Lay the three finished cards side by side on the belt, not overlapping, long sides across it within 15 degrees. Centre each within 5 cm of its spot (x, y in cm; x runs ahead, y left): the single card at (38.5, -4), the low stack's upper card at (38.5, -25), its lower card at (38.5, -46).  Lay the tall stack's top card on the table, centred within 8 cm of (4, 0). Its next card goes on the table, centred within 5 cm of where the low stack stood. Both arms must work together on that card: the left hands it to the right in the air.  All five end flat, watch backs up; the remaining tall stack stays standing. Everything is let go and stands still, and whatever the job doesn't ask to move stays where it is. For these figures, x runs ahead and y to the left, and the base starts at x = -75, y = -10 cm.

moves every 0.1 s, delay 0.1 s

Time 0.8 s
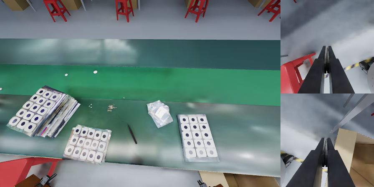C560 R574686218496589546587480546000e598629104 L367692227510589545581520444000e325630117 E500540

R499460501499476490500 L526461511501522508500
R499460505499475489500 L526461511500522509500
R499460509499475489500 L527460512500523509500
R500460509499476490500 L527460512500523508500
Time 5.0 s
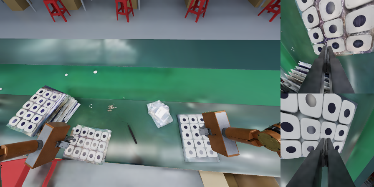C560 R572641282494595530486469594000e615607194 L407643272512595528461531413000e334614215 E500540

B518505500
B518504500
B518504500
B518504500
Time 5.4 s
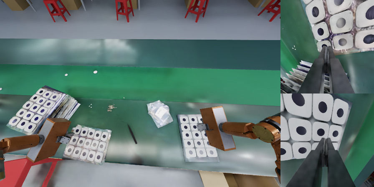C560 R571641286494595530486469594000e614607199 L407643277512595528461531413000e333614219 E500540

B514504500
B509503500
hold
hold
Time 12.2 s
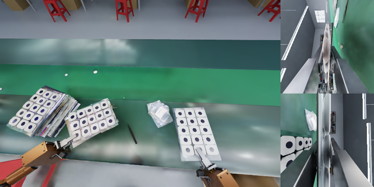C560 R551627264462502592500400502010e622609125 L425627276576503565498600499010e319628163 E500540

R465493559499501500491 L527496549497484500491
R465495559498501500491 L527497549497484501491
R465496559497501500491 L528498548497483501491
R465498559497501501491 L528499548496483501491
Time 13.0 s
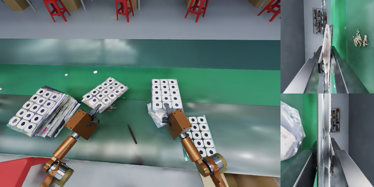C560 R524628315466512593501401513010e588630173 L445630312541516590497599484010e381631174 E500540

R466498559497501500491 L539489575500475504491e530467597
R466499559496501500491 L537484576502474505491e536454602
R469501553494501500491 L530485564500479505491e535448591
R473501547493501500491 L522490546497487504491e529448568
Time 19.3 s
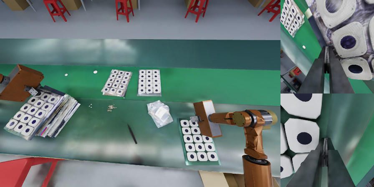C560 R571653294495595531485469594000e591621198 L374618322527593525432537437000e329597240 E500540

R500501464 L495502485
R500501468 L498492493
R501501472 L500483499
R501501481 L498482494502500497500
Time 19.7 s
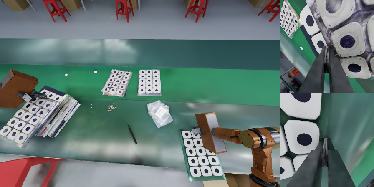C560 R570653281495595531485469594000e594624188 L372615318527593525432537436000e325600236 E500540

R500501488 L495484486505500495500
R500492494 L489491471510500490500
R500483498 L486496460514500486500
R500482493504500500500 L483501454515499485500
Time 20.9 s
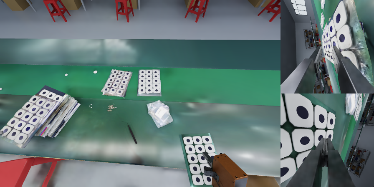C560 R568641248485560579488420559000e602616115 L350609268571529565478596481040e316631155 E500540

R503502445519500505500 L476519471513499484500
R504505447520500505540 L485518483510499487500e526502477
R506510448520500505540 L494516493507499491500e524504493
R508515453521499505523 L509512508504500495500
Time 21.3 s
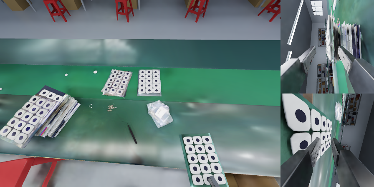C560 R569643225481531593494405530040e609593086 L343616261573504568497600497040e328633140 E500540

R509519460521499505500 L521509522502500497500
R506518475516500503500e501509507 L525504525
R502516487512500503500e490518506 L524501524e518506522
R497512509508500502500 L518500519e515505518
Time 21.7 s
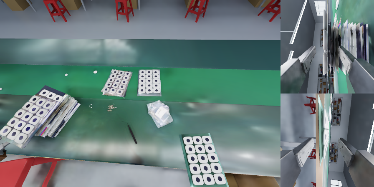C560 R571650213480504598499400504041e616589089 L353619270573501568499600499040e335635146 E500540

R493511528504500500500 L513499513
R491504535 L506500506
R491501534
R494500525
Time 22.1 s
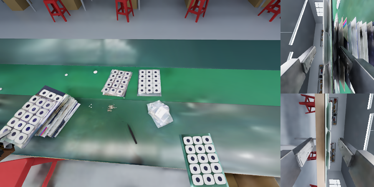C560 R569654225480502598499400502041e613599094 L358618273574501568500600499040e339636150 E500540

R496499517
R497499509
R499500503
hold
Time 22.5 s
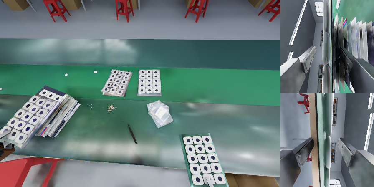C560 R568654230480501598499400501041e612602098 L358618273574501568500600499040e339636150 E500540

hold
R503500498500500500460 L500500500500500500460
R506500496500500501460 L500500500500500500460
R505501496500500500481 L500500500500500500481
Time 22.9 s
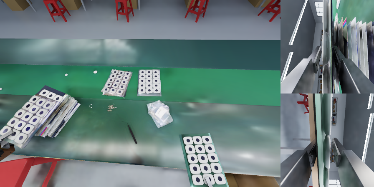C560 R568653230480500598501400500010e613602098 L358618273574501568500600499010e339636150 E500540

R504501497500499500491 L500501500500500500490
R502491500500500500491 L500492499500500500490
R501481502500500500491 L499484498500500500490
R500462505 L510482495
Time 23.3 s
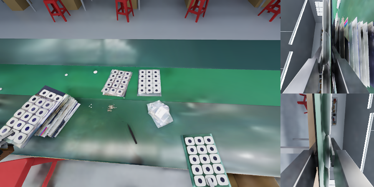C560 R569650229480501598500400501010e615599097 L358616273573501568500600498010e340637149 E500540

R500446509 L523481493
R498451528501501500491 L541489492501499500490
R495463546501502500491e486523513 L555497490e526496472
R493475559e479539528 L562500489500499499490e524493468
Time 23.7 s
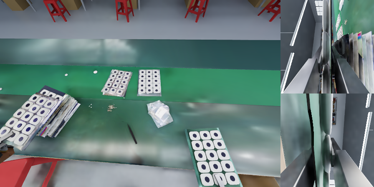C560 R569631241481502598500400502007e614600098 L375611269573500568500600499010e348636144 E500540

R492485566500502500494 L562502488499498500491
R492490568499502500495 L562506489498497500491
R491492568499502501494 L562508491497497500491e530489473
R492494569498502500492 L560513492495497501491e511488473
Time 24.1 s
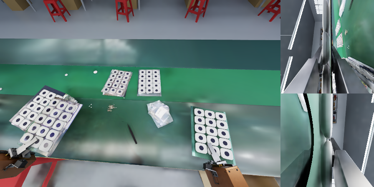C560 R567626269484503599501400503010e605617117 L402612264570502571500600497010e361632132 E500540

R491496569497502500491 L558519492494497502491
R492499568497502500491 L555523494493496501491
R492500568496502500491 L555525494492495501491e495495490
R492500568496502500491 L547525496490496503491e496499500
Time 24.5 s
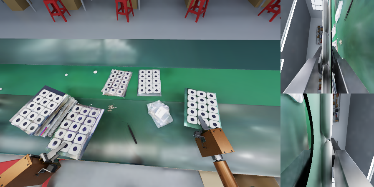C560 R565628299487510599501400510010e596629145 L425622261564512575499599485010e364629125 E500540

R491500568496501500491 L540524498489498504491
R491500568495501500491 L523520504487499503491
R492500568495502500491 L507518508485500503491e502509526
R493501563495502500491 L502513506491500502491
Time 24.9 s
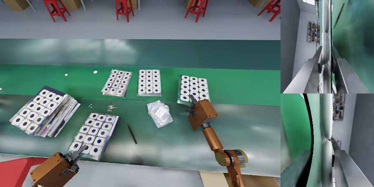C560 R563629328489517598502402517010e588630173 L436632261562532572494593464010e364630128 E500540

R493502557494501499491e488485558 L501511503
R495508538489501500491e492486545 L500507501e479505508
R499514521485501500491 Le475506510
R500514510490500500491
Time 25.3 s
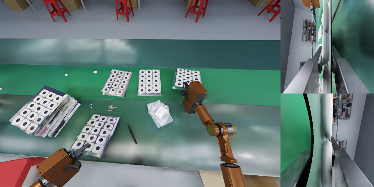C560 R561634345490533594502406534010e583626193 L435635262561534571493592462010e361632133 E500540

R500513504496500500491
R500508501 Le489502506
R500502501 Le489502506
hold
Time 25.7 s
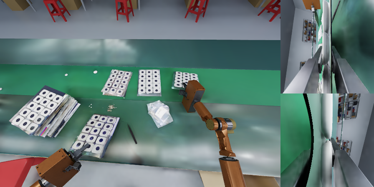C560 R561637346490537592503407537010e582625196 L435635261561534571493592462010e357632135 E500540

hold
hold
hold
hold
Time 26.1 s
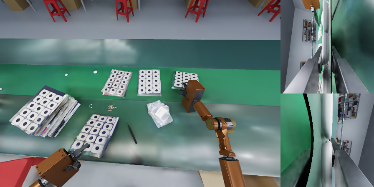C560 R561637346490537592503407537010e582625196 L435635261561534571493592462010e356633135 E500540

hold
hold
hold
R502501500500500500514 L500500500499499501514
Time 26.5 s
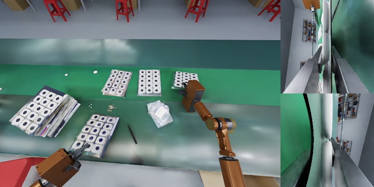C560 R561637346490537592503407537010e582625196 L435635261561534572493592462010e356633135 E500540

R503501500500500500511 L501501500499499501511
R502502500498500499532 L501502500498500502531e486504512
R501503500496500499528 L501504500497501504528e480505519
R499507501492500498540 L501509501496502510540
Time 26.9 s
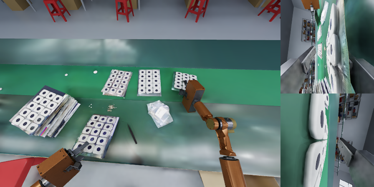C560 R561638346490540591501408540051e582624198 L435636261560538571490591460050e354634140 E500540

R499510502488500497534 L502512501494502513534
R499510503487499496514 L503512501493502514514e492506541
R499511503486499496500 L504513501492502515500e488506550
R499510503488500497500 L502511503493502515500
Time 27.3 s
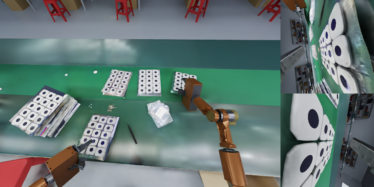C560 R561643347491557581497418557084e581621205 L436642261552557564469582452083e351636152 E500540

R498508503490500497500 L502509502494502512500
R502504482494500498500 L490504485497501506500e482500510
R505499461 L477499469e464498485
R503493456501499501467 L472494470499500502460
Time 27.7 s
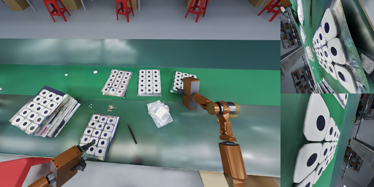C560 R560644340493564576494423564084e581620205 L432644256547565560460576449083e347636161 E500540

R499489457501498501466 L473488477499499502460
R484479464504495502486 L474479503498500502460
R470471471506492504500 L473474526495501504460e492500557
R465469472507491505500 L471466542495502505469e495495579
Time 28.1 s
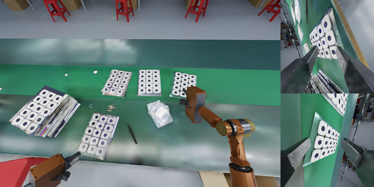C560 R554633325485559579493419558052e586625193 L421636255545569556456572446013e340634167 E500540

R464468472508491505500 L470462547495502505487
R464472470508490505500 L469461548495501505500
R463475469509489505500 L469462548495502505500
R464480467510488505500 L468466550495502505500
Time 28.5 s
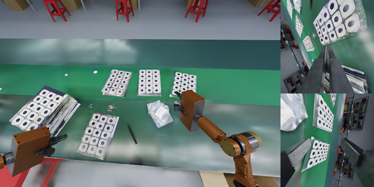C560 R537620313469546583490411546052e588628184 L409621275542577548449563442000e339627200 E500540

R464484465510488506500 L468470551494502505500
R465489464510488507500 L467477552494502506500
R467492463511487507500 L466481554494502506500
R467493462511486507500 L466486555493502506500
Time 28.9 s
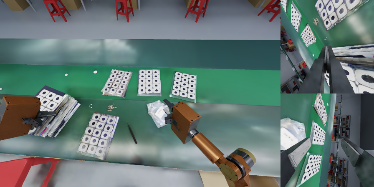C560 R521614299449528581491404527052e593629172 L395612298536585538441552439000e336613225 E500540

R467494462510486506500 L467490556493502506500
R469494464510487506500 L468494554494502506500
R469494465510488507500 L468495552494502505500
R474495470508489506500 L475500540495501504500
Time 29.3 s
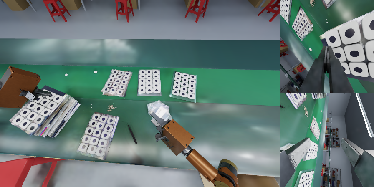C560 R505610283431508572497400508052e606624168 L381609322530591528434541437000e334598241 E500540

R480496476507491504500e542470530 L483505530496501504500
R487497485504495503500 L490511515498501502500
R493498493502497501500 L498514503
R496498497e516482522 L500509499
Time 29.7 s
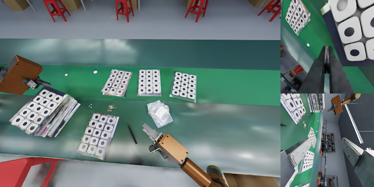C560 R499610275425501566500400501052e619616174 L377613331528593526433538436000e333590246 E500540

Re509490512 L501503499
hold
L501501499
hold
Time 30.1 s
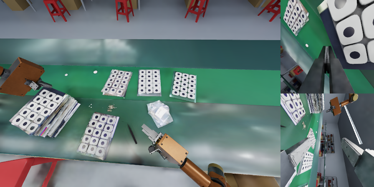C560 R499609276425501566500400501052e622613178 L377614331527593525433537436000e333591246 E500540

L501501498
hold
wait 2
R506502504499501500533e505495502
R512504508499501499533e507493502
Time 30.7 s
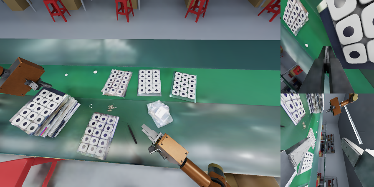C560 R499610276425501566501400502071e623612178 L377614331527593525433537436000e333591246 E500540

R525508518497503496513
R536511528493504495500e511491496
R542513532494505494500e520479507
R546514534494506492500
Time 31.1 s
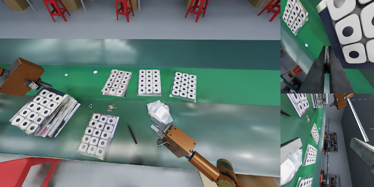C560 R513614285428511569494401509085e628607178 L376614331527593525433537436000e333591246 E500540

R546514534493506493500
R546514534494505493500e520474514
R546514534493505493500e519473516
R547511536493505493500
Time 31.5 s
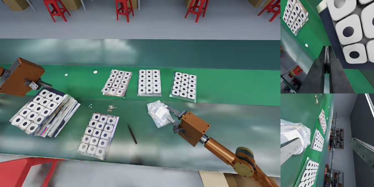C560 R534621299436526572485403521085e634600181 L377614331527593525433537436000e333591246 E500540

R546512535494505494500
R546513534494506494500
R546514534493506493500
R545513535493505493500
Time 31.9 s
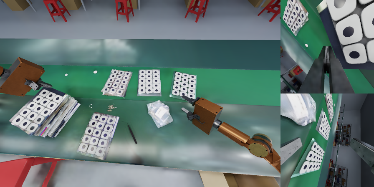C560 R555627313445540574478408533085e637594187 L377614331527593525433537436000e333591246 E500540

R539516532494504495500
R533520529496504496500e486510511
R519526522498502498500e480519507
R507532516
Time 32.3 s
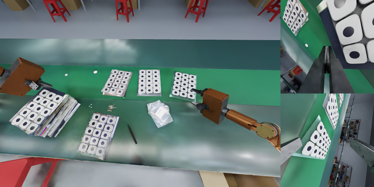C560 R569634326452547574474412539085e633595192 L377614331527593525433537436000e333591246 E500540

R502524510
R501514507
R502506508
R503502510
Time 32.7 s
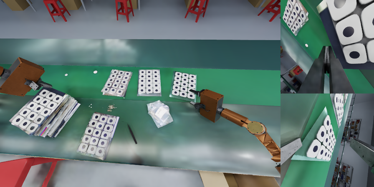C560 R571643329452547573475412540085e627600194 L377614331527593525432537436000e333591246 E500540

R505501513e487507507
R505501515e485508509
R503502512
R502501509
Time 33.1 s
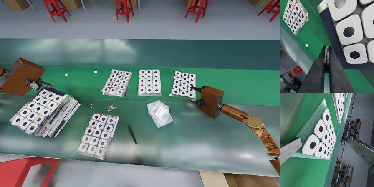C560 R573643334452548573475412541084e624602197 L377614331527593525432537436000e333591246 E500540

R500496499
R497491491
R495482483
R493470478e518492485
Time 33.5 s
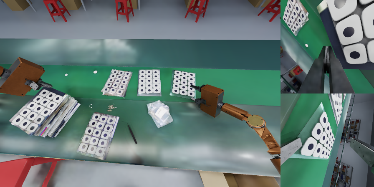C560 R571639331451548573475412541084e626600196 L377614331527593525432537436000e333591246 E500540

R494469481e514493487
R496473484
R498481489
R499489494
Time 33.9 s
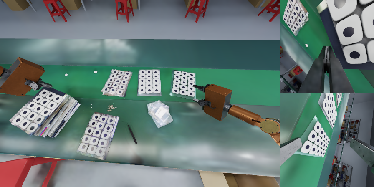C560 R569626325451547574475412540084e631597192 L377614331527593525432537436000e333591246 E500540

R499495497
hold
hold
hold
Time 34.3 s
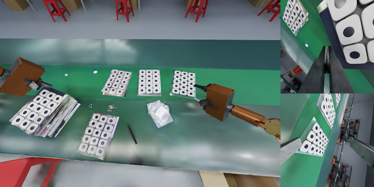C560 R569625324452547574475412540084e633596191 L377614331527593525432537436000e333592245 E500540

L500509499
L500517498499500501500
L500518498
L501516498
L498509491
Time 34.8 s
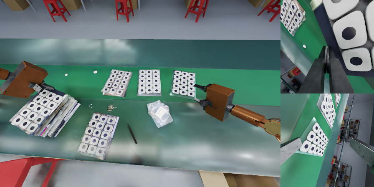C560 R569625324452547574475412540084e633596191 L377620330526593525432536436000e333594243 E500540

L496503485
L493501477
L490501470
L492502477
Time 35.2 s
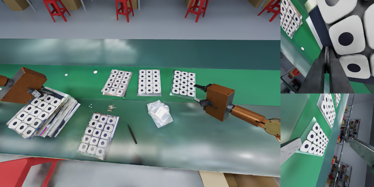C560 R569625324452547574475412540084e633596191 L375621321527593525432536437000e330599239 E500540

L495501486
L498492493
L499484498
L497482494503500498500
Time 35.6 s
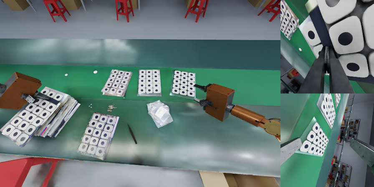C560 R569625324452547574475412540084e633596191 L373618317526593524432536436000e327602235 E500540

L496483488505500495500
L491490474509500491500
L486496463513500487500
L483501457514499485500
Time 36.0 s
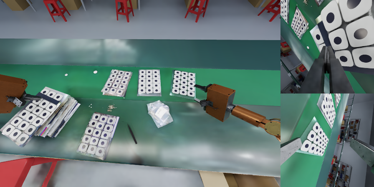C560 R569625324452547574475412540084e633596191 L370612308539584536438554443000e321609224 E500540

L483500456515499485500
L482500454515500485500
L482501453515500485500
L483502452514499485500e496524409
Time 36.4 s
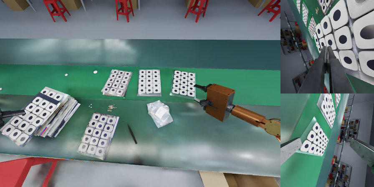C560 R569625324452547574475412540084e633596191 L361610289557562554454579459000e313624191 E500540

L483501452513499485500e502517408
L480505454514500485540
L479509457515500485540
L479515464514499484523
